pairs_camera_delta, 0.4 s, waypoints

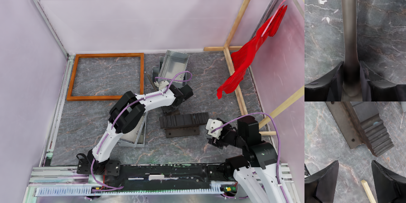R 255 134 865, -62 -14 77, 37 -92 13, 55. L 72 35 1085, -24 0 97, 90 -38 22, 26. Camera 998, -2 -48 -88

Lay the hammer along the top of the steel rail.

R: position x=+0 y=+0 z=+0 rotation rx=-0.1 ry=+0.0 rz=+0.0 grip=-1 | L: position x=-1 y=-77 z=-89 rotation rx=+9.9 ry=+6.3 rz=-11.0 grip=-26
